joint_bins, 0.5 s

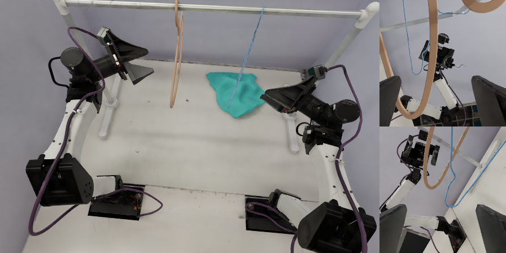R joints -13 64 45 40 -70 80, 282 -189 370, 52 85 12, 48 -18 -86, 86. L joints 8 75 64 24 65 -93, 337 187 410, 54 -84 9, -17 -1 98, 86. Camera -105 25 856, 46 2 -89, 9 -100 2

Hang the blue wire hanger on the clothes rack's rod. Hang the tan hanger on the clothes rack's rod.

done
